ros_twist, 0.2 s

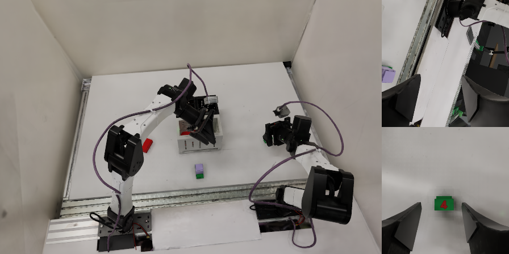R 301 -332 68, 77 21 -60, 25 -97 -1, 58. L 226 -44 206, -42 -75 -51, -44 -32 84, 62. Camera -184 49 966, 53 -3 -85, -10 -100 -2

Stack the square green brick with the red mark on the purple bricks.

right_twist: {linear: {x: -0.001, y: 0.000, z: 0.002}, angular: {x: 0.02, y: 0.00, z: 0.01}}
right_gripper: {position: 0.059}
left_twist: {linear: {x: 0.000, y: 0.000, z: 0.000}, angular: {x: 0.00, y: 0.00, z: 0.00}}
left_gripper: {position: 0.063}
